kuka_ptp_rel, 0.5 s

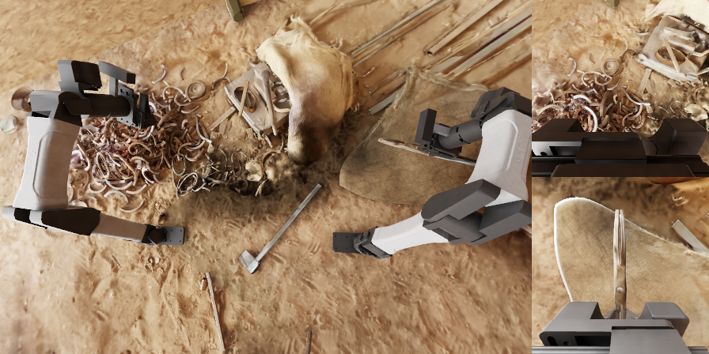R joints -31 113 99 -81 -10 -106, 308 -589 96, 2 19 -98, 96 -27 -3, 19. L joints -6 104 109 -68 9 17, 393 332 203, 43 -20 -88, -42 -91 1, 50. Camera 119 -126 794, 15 11 -98, 2 -99 -11

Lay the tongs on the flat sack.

R: PTP_REL {A1 -2.19, A2 5.01, A3 0.14, A4 4.49, A5 0.27, A6 -0.88}
R: GRIP(0.0)
